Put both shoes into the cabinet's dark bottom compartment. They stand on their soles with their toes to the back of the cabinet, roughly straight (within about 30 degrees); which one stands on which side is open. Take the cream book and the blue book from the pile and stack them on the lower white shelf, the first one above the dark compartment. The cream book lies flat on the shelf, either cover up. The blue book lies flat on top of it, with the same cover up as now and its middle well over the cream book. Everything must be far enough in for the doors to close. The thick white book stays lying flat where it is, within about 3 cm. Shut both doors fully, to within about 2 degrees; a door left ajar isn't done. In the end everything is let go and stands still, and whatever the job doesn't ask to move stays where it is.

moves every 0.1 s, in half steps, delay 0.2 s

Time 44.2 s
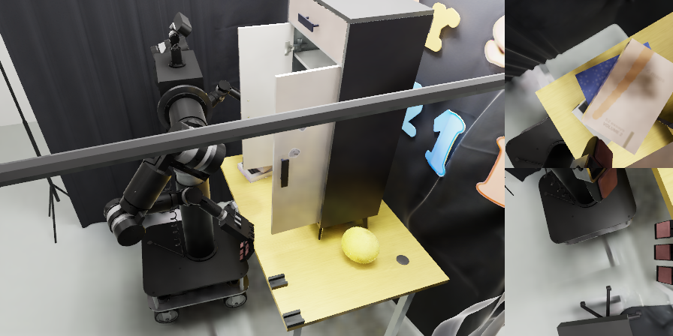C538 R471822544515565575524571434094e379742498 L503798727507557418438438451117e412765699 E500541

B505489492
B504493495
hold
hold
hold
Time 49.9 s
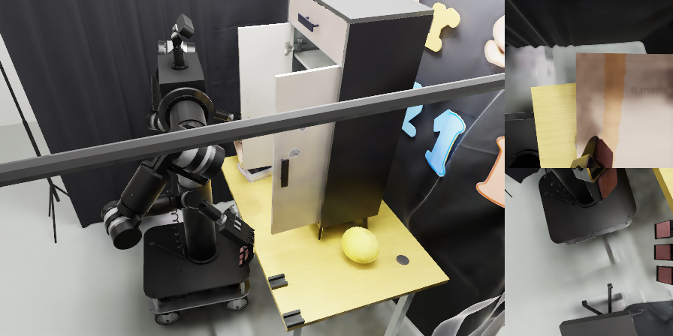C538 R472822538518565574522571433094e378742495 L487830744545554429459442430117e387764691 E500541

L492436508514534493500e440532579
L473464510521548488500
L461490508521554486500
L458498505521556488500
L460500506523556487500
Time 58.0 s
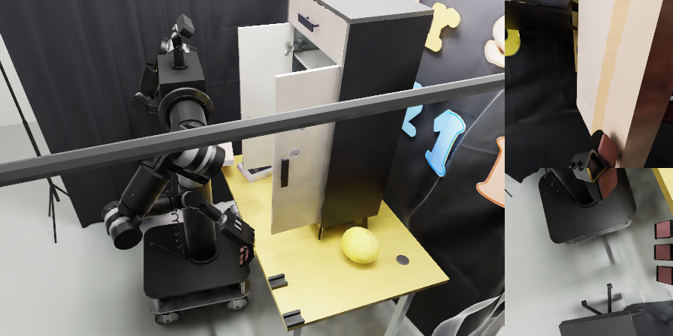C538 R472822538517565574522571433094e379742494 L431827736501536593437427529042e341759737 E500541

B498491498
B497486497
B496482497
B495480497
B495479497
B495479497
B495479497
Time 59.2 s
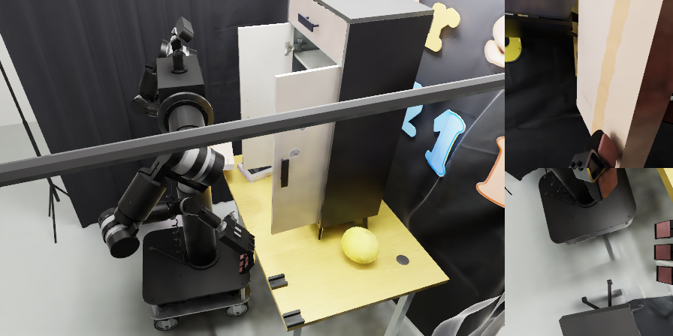C538 R472822528518565574522571433094e378742485 L432827726501536593438427529042e343759728 E500541

B494479496
B495479497
B495479497
B495479497
B495479496
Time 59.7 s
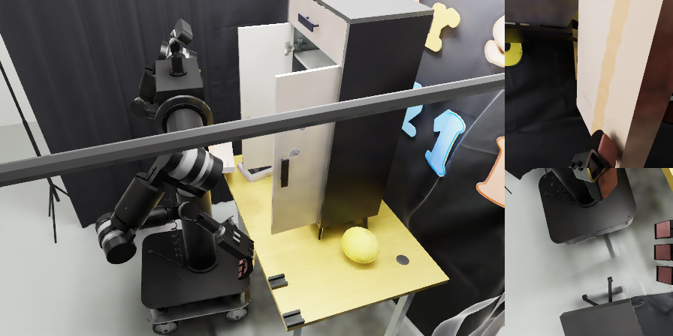C538 R471822521518565574521571433094e377742479 L433827719502536593438427530042e344759722 E500541

B494479496
B494479496
B494479496
B494479497
B495478497
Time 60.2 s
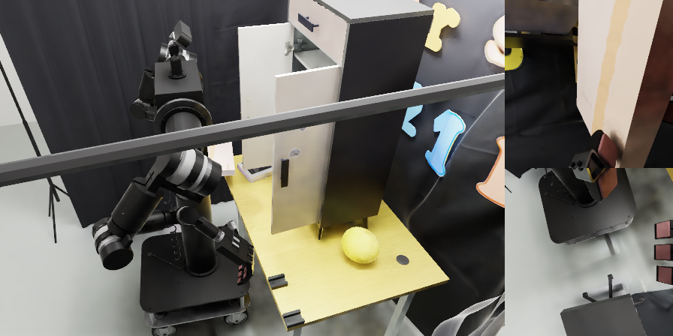C538 R471822515519565574521571433094e376742473 L434827713503536593438427530042e345759717 E500541

B495478497
B495478496
B495479496
B494479496
B494479496
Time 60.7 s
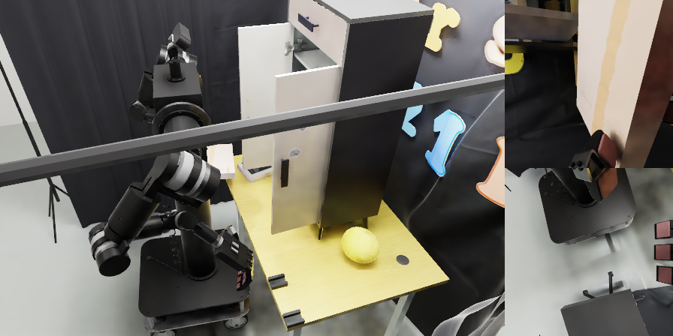C538 R470822508519565574520571432094e375742467 L435827707503536593438427530042e345759711 E500541

B494479496
B494479497
B495479497
B495479497
B495479496
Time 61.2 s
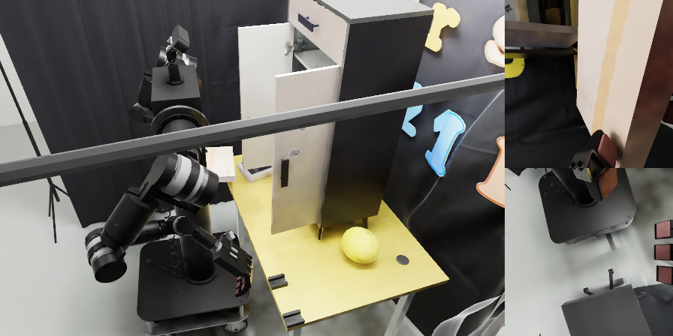C538 R469822501520565574520571432094e374742461 L436827700504536593439427531042e346759705 E500541

B495479496
B494479496
B494479496
B494479496
B494478497
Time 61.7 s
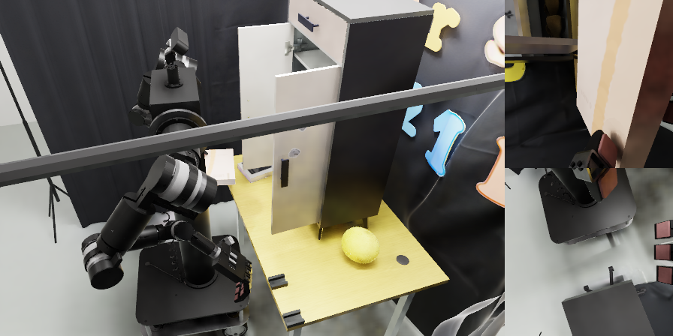C538 R469822495521565573519571432094e373742455 L436827694505536593439427531042e347759700 E500541

B495478497
B495478496
B495479496
B495479496
B494479497
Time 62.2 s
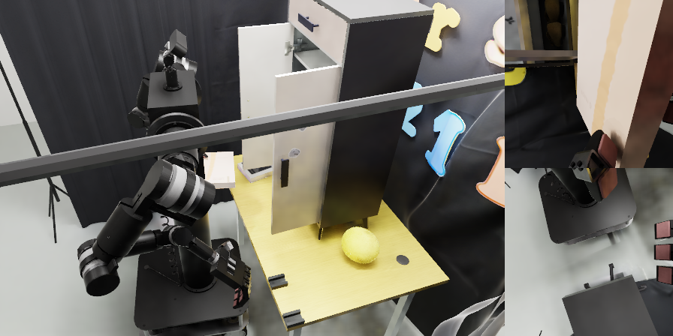C538 R468822488521565573519571432094e372742449 L437827687505536593439427532042e347759694 E500541

B494479497
B494479497
B495479496
B495479496
B495479496
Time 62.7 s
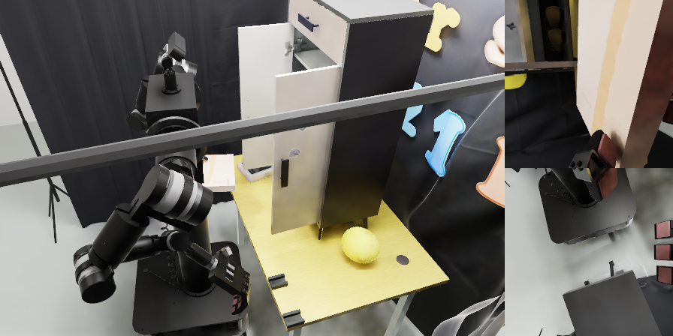C538 R467822482522565573518571432094e371742443 L437827681506536593439427532042e348759688 E500541

B495479497
B494479496
B494479496
B494479496
B495478497
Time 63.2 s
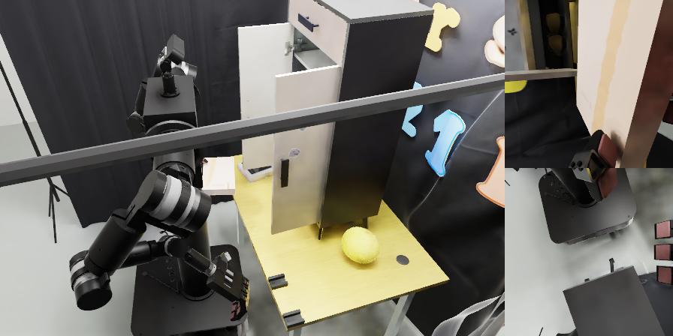C538 R466822475522565573518571432094e370742438 L438827675507536593439427533042e349759682 E500541

B495478497
B495478497
B495479496
B494479496
B494479496
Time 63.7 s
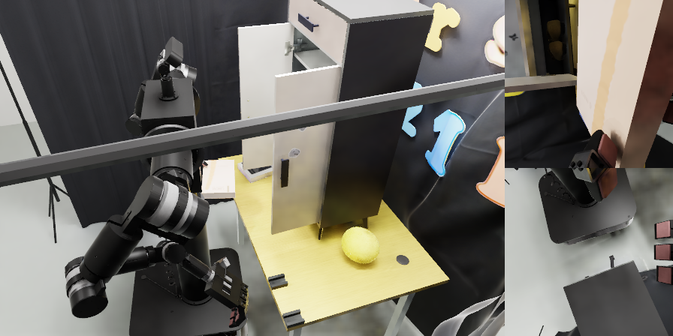C538 R465822468523565573517571432094e369742432 L439827668507536593440427533042e349759677 E500541

B494479496
B495479497
B495479497
B495479497
B495479496
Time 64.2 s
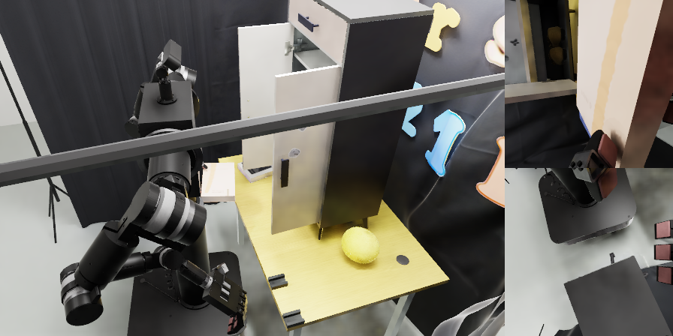C538 R464822462523565573517571432094e368742426 L439827662508536593440427533042e350759671 E500541

B494478496
B494478496
B494478496
B495479496
B495479497
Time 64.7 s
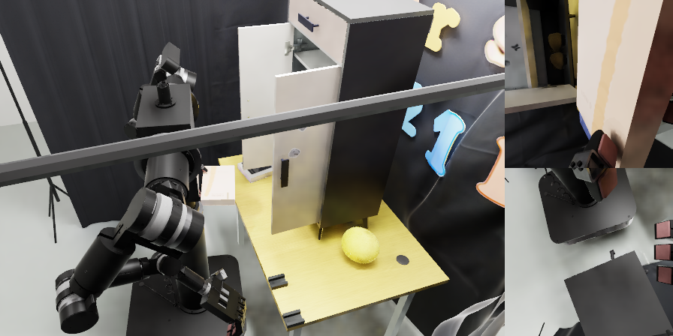C538 R463822455524565572516571431094e366742420 L439827656509536593440427534042e350759665 E500541

B495479497
B495479497
B494479496
B494479496
B495483497
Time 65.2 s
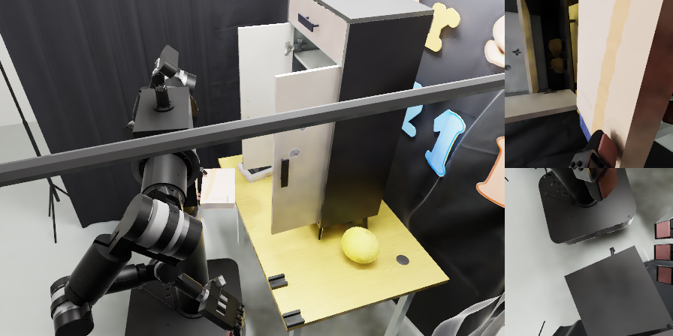C538 R462822449524565572516571431094e365742414 L440827649509536593440427534042e351759659 E500541

B497488498
B498493499
hold
hold
hold
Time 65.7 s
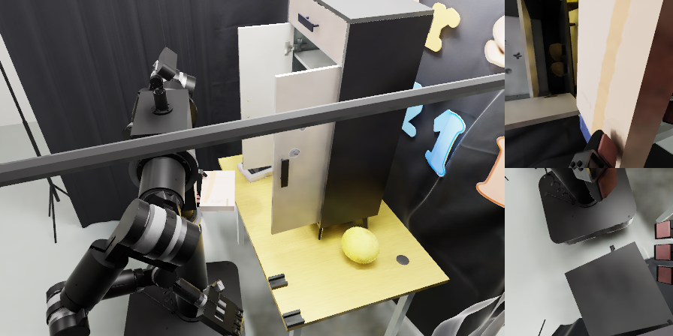C538 R461822444525565572516571431094e364742410 L440827645510536593441427535042e352759654 E500541

hold
L521488491498498502500
L545476479496494502500
L576460475496484498500
L594448473498476498500
L600440476498480498500e604542390
L599436480498488498500e608530404
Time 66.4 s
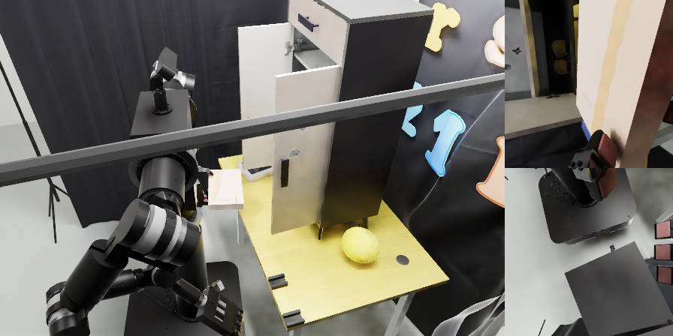C538 R461822444525565572516571431094e364742410 L451820641501538593439427530042e362766644 E500541

L595434479498496500500
L595434477498504498500
L595432479498506498500
L593432479500506498500
L593430479500508498500
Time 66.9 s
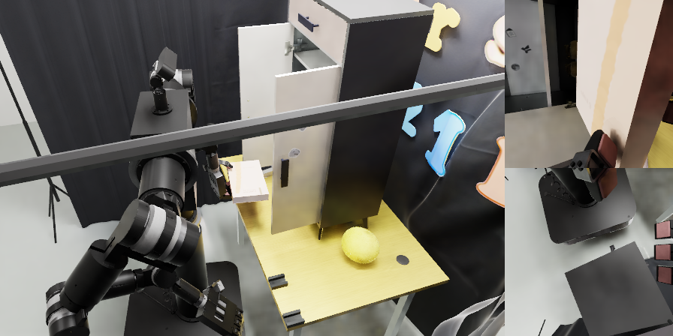C538 R461822444525565572516571431094e364742410 L477803635497538592437427528042e393774623 E500541

L593430479500510498500
L593430479498510498500
L591430479498510498500
L595432481500510498500
L597432484500510498500
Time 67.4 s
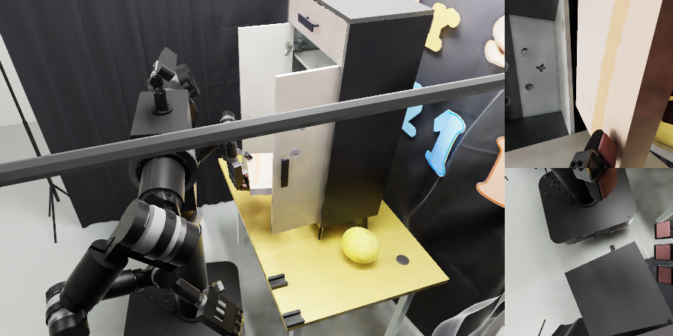C538 R461822444525565572516571431094e364742410 L502785629506539592440428534042e426771616 E500541

L598446506500502498500
L604460525500494500500
L583476528500492500500
L561488528500492498500
L530496516
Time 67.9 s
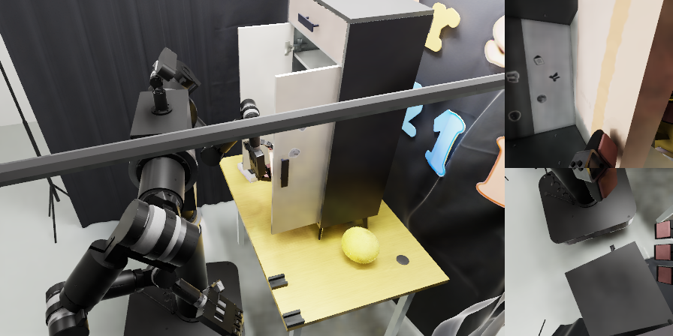C538 R461822444525565572516571431094e364742410 L529771630508538592441428535042e453761615 E500541

L506498503
hold
hold
L517502508
L535506514500500502500
L554508522
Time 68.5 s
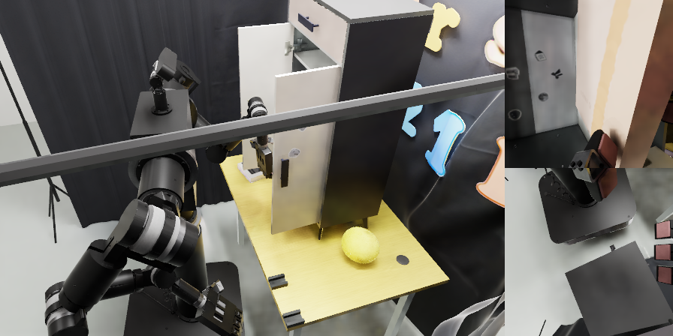C538 R461822444525565572515571431094e363742410 L536770633506538592439428534042e459758616 E500541

L567508528498498502500
L558510523
L547514516
L533514510e521492527
L523512507e517496528
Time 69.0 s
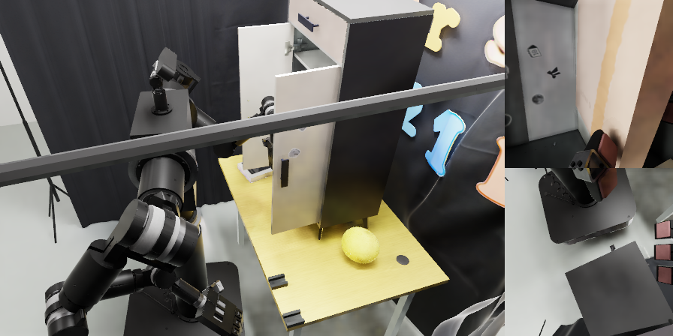C538 R461822444525565572515571431094e363742410 L550773638505539592440428534042e467753620 E500541

L513506506
hold
hold
hold
L500500500500500500538
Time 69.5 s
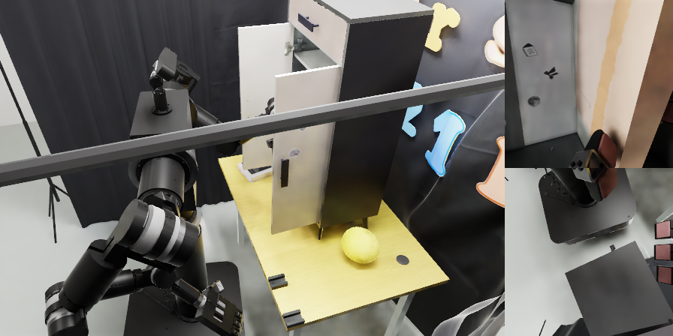C538 R461822444525565572515571431094e363742410 L554775640505539592440427534042e469752624 E500541

L500500500500500500538
L500500500500500500509
hold
hold
hold
